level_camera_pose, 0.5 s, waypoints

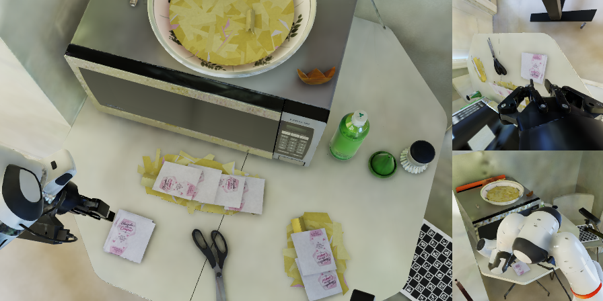R -297 1140 256, 49 87 -12, -84 50 20, 37. Camera 1218, -2 94 34, 100 2 0
R426785314549587488416550520037

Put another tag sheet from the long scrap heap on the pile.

R427787313549587488416550520036
